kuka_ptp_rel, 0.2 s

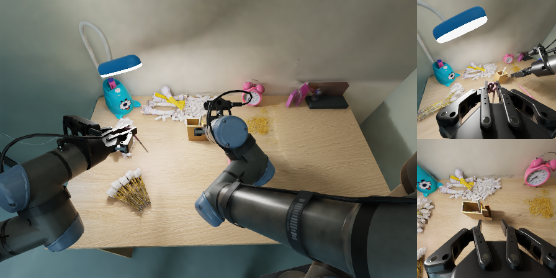R joints -53 -100 -133 -6 70 37, 552 -171 119, 59 1 -81, -9 -99 -8, 50. L joints -78 -91 -141 12 46 22, 515 87 247, 68 -57 -46, -60 -79 11, 22. Camera 104 -62 775, 53 -12 -84, -20 -98 1

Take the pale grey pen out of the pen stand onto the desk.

R: PTP_REL {A1 2.02, A2 -1.56, A3 -1.60, A4 7.39, A5 -4.13, A6 -0.39}
R: GRIP(49.7)
L: GRIP(0.0)
